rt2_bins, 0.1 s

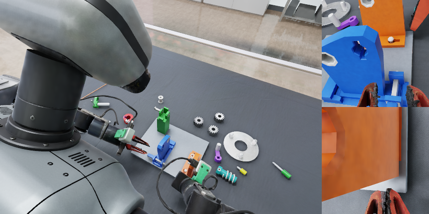R 243 -159 40, 47 29 -83, 0 -95 -32, 0. L 259 16 98, 24 -90 -36, -96 -17 -22, 20. Camera 4 -197 696, 57 33 -76, 50 -87 0

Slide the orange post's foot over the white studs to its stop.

0 131 128 128 128 128 128 255 128 128 128 128 128 128 199
